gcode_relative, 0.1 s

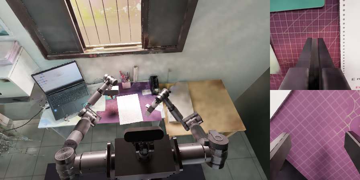R 452 -116 61, 17 16 -97, 73 -68 1, 51. L 616 214 79, 0 0 -100, -7 -100 0, 0. Camera -159 38 1314, 56 -3 -83, -8 -100 -2

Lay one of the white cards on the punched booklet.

T1 G91 G1 X13.2 Y-19.9 Z1.4 A-3.1 B2.7 C5.0 S76.5
T2 G91 G1 X-0.2 Y2.2 Z1.6 A0.1 B-0.1 C0.1 S0.3
